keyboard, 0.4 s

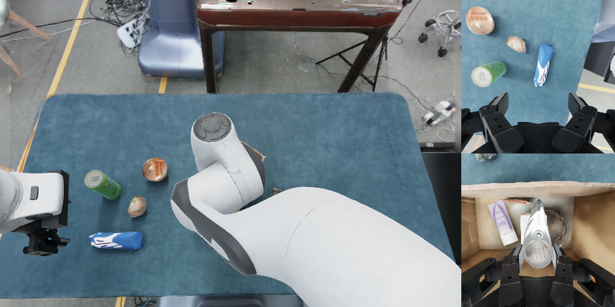R -32 740 217, -1 100 -4, -50 -4 -86, 37. L -347 571 89, -1 100 0, 20 0 -98, 77. Camera 875, 1 92 39, 100 -1 0

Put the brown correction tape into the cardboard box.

R> f43 x37
